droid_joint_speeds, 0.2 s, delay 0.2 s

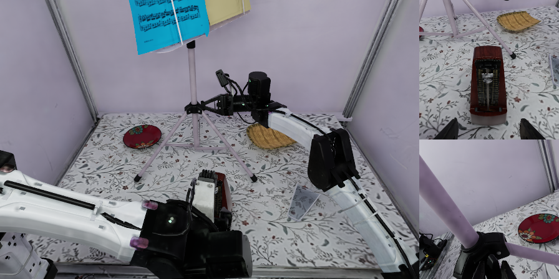R joints 28 159 149 8 -67 25, 507 50 221, -8 100 -2, 89 6 -45, 13. L joints -92 101 79 -51 -59 -71, 132 25 187, 86 -18 -48, -20 -98 1, 59. Camera -177 10 653, 76 3 -65, 3 -100 -1

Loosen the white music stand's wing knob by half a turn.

[0.00, 0.00, 0.00, 0.00, 0.00, 0.00, 0.90, 0.00, 0.00, 0.00, 0.00, 0.00, 0.00, 0.34]
